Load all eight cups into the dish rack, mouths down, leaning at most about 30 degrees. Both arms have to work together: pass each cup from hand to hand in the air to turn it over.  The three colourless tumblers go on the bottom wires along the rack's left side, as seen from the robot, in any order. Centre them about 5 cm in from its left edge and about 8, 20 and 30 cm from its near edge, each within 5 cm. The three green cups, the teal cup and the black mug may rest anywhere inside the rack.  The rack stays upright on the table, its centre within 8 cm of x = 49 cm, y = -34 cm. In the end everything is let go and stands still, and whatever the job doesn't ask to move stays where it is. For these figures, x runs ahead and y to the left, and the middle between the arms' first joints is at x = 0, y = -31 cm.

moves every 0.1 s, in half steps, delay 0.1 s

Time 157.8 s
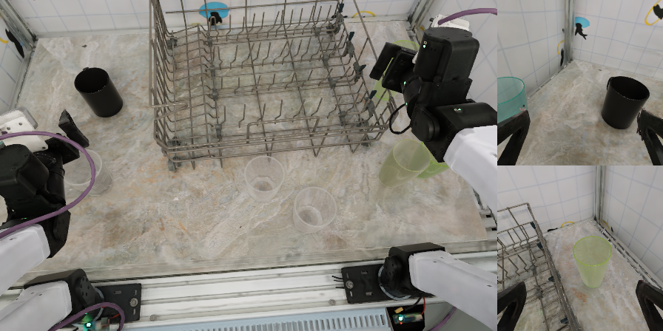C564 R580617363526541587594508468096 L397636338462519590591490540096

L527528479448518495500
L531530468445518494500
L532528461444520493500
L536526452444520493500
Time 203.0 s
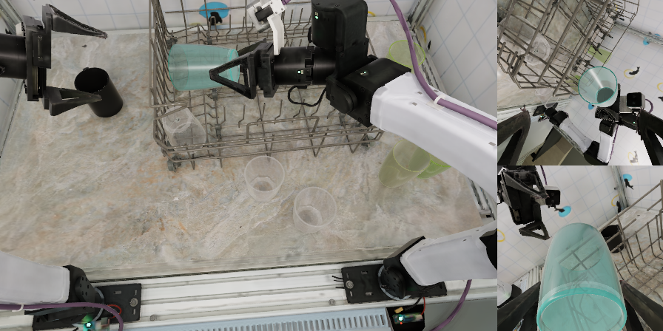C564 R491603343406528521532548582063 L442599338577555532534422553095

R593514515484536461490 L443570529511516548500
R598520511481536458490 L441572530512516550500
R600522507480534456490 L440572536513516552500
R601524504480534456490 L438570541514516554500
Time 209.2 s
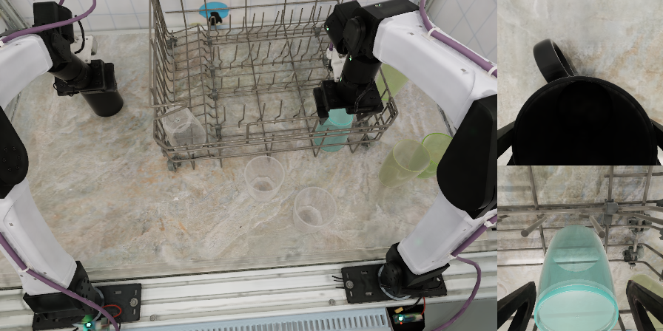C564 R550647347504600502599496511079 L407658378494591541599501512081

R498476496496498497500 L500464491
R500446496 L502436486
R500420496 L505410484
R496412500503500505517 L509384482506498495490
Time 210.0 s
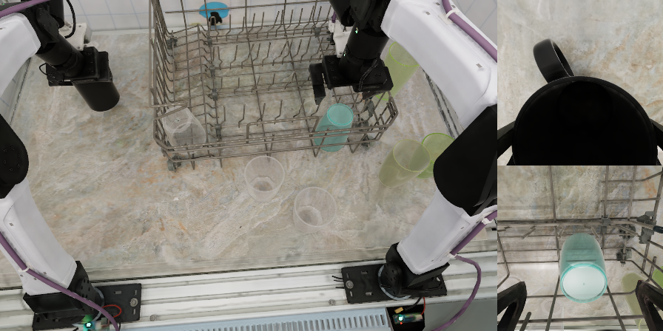C564 R547633351500600509599499511095 L410646375500593536599496513081

R470438498521494527500 L529362456515490472490
R462428504530492532500 L532368452513488469490
R462430504533492533500 L533380454511488469490
R456434502533490535500 L538370451514488466490
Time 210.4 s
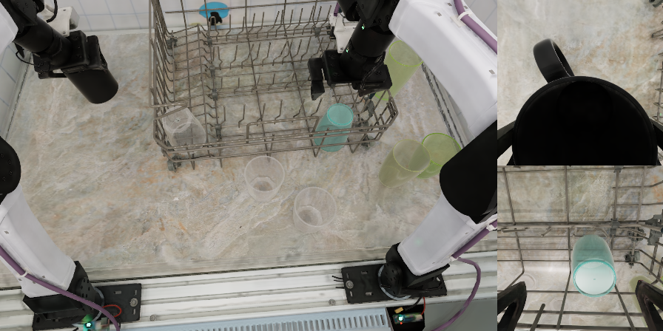C564 R545629351493599515599506512095 L412636371507593537598486516081

R450440503534488536500 L542362447514486461490
R449444506533488535500 L541368448515488463490
R445440506537488537500 L546366445516488460490
R441436508539488541500 L552368439514488457490
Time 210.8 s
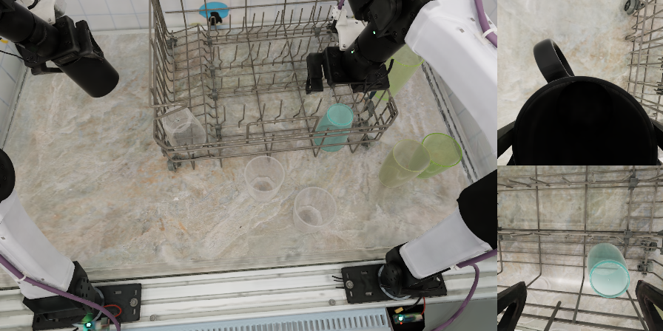C564 R540625350481595525598515516095 L416625367517591538594473521081

R446438508537488537500 L551376442513488460490
R443432507539488541500 L557374441511488456490
R440430506543488543500 L563372438509488452490
R445434503538488539500 L556382442509490457490
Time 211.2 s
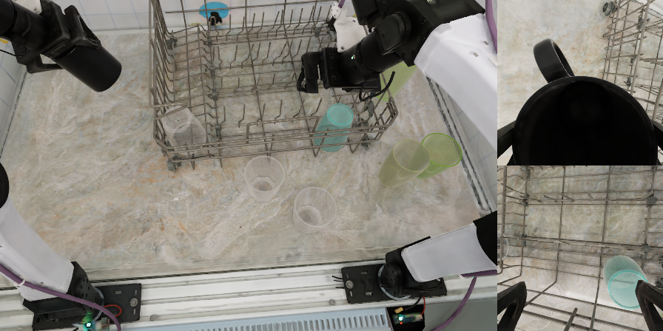C564 R534622350467587537594526523095 L422614362530586540586457527081

R442426505542488542500 L563382438508490453490
R437420505545486544500 L570380435507490449490
R447428502539488541500 L564392440508492455490
R445420502543486543500 L574390439507494452490
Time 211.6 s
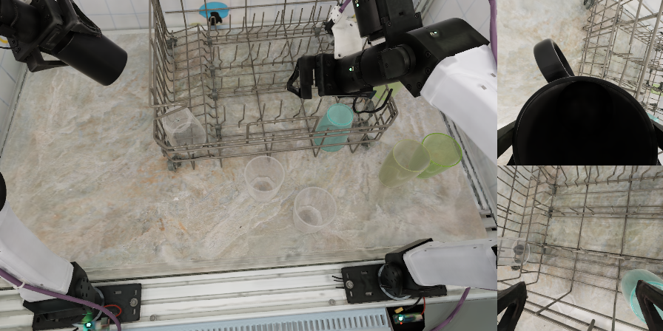C564 R529621349456578544590534529095 L427607358540582541578446532081

R442412501548484545500 L586390440503496449490
R450420499541486540500 L574402446504498455490
R448412495544484542500 L589404445501502454490
R447406493549484547500 L600406442499502449490
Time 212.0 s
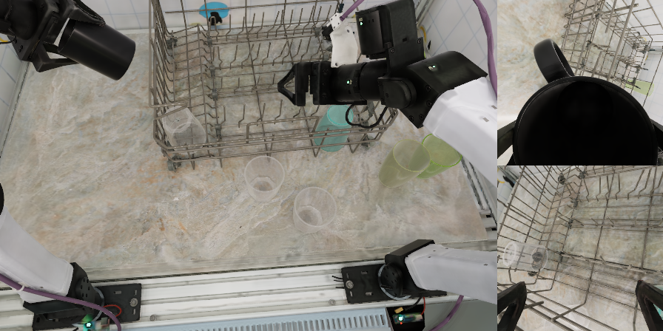C564 R524618348444564552583542538095 L435600355552575541565434538081

R455416492542486539500 L587412446502504456490
R453406488546484542500 L593412445500504453490
R453396488552484548500 L597418448494506449490
R461408486545484540500 L581430456498506456490
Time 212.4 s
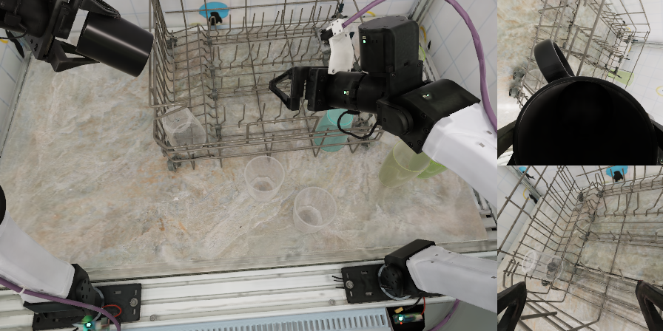C564 R519616346434549557575547546095 L445596351563569537554428543081

R463400481547484543500 L589432459494508454490
R461388477553482547500 L593432459492508450490
R461390464558480551500 L605428455490510446490
R463384458561478552500 L612426451489514443490
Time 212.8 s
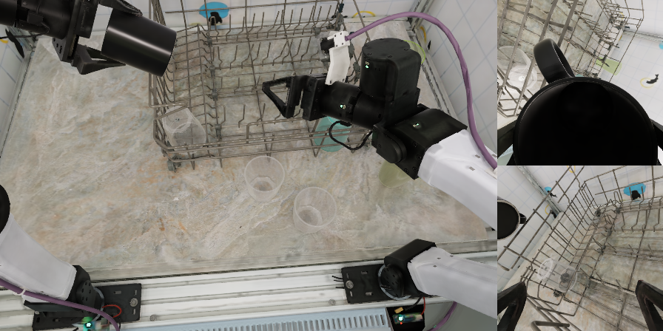C564 R515614344427534560567550554095 L455595350571563531545425548081

R467374454562478556500 L610426452487516444490
R472368449565478557500 L602422454487516444490
R480370443564478555500 L593420454487518448490
R487376439560478550500 L584420453489518452490
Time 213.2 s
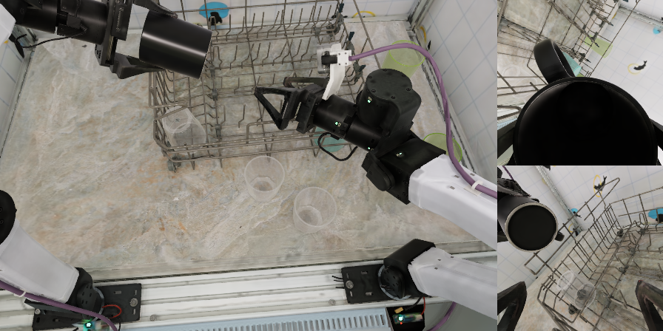C564 R510608340419505558552550569095 L472595348584551520532425558081

R491392448551482541500 L562422455494516458490
R496404453545484535500 L551432456494516462490
R497420454539486532500 L544434455496516466490
R498432456534486527500 L543432453499518467490
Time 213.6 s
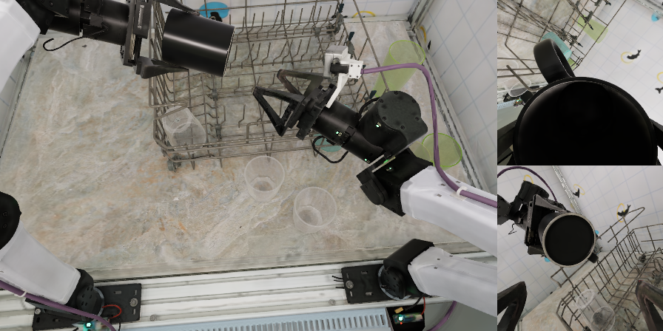C564 R509601335417484553542546578095 L479594347589543515525426563081

R500438460531488525500 L538434451501518470490
R501440466529490521500 L531436450501518472490
R501444466525490519500 L527438452502516474490
R500448469524490517500 L528442450502516477490
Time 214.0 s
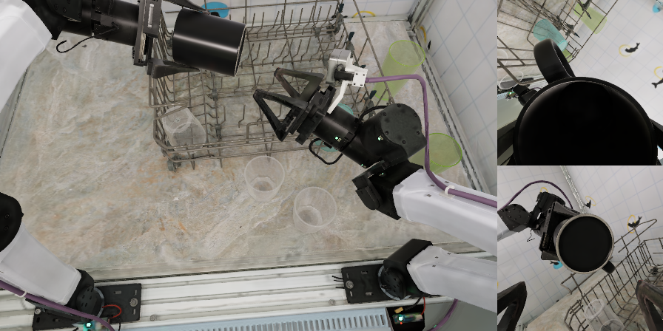C564 R508598333417475550536543583095 L483593346592539511523427565081

R500454469522492516500 L527442448502516477490
R499458471521492514500 L525438449503518476490
R500462473519492511500 L517438451504516478490
R503464480516494510500 L512436453508514480490
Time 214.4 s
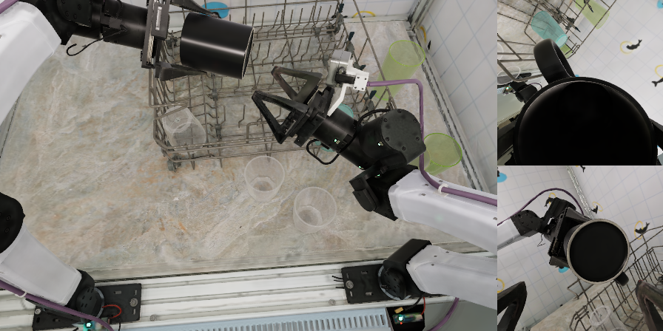C564 R507597331417470547533541585095 L486593346593537508522429567081

R503466480515494508500 L510438454508514480490
R503468480514494509500 L510440454509514482490
R504470482513494507500 L510440454509514482490
R502476483512496505500 L510440454509514482490
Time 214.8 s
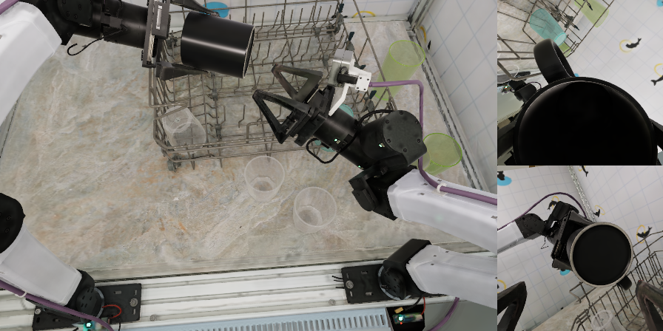C564 R507594331417467546532539586095 L486593345593536508522429567081

R501484488509496504500 L507442456507512483490
R503488492505498502500 L504450464506510486490
R501494497 L502466477503508489490
L502488490502504495490
